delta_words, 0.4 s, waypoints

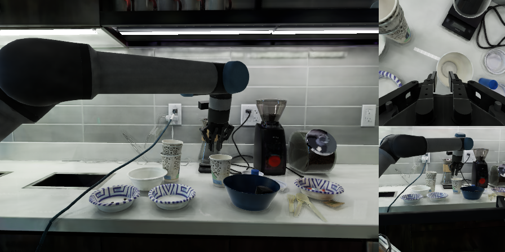R 97 158 787, -4 95 31, 93 -8 36, 22. Camera 319, 0 10 99, 100 0 0

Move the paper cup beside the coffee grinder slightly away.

R left 12 down 59 away 10 tipaway 1 tipright 1 open 1
